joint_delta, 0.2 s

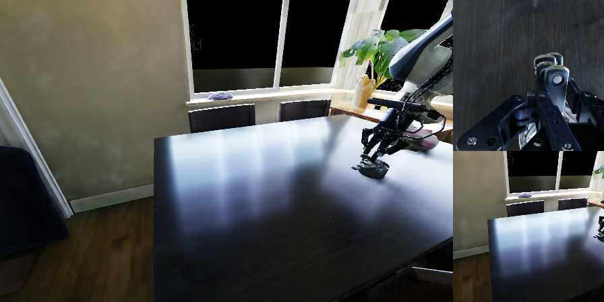R joints -39 38 7 -105 28 125 46, 534 -226 84, 5 51 -86, 99 -14 -2, 25. Camera 284 461 382, 79 -42 -45, -47 -88 0

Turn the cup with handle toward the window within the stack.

R499498500499501499499475
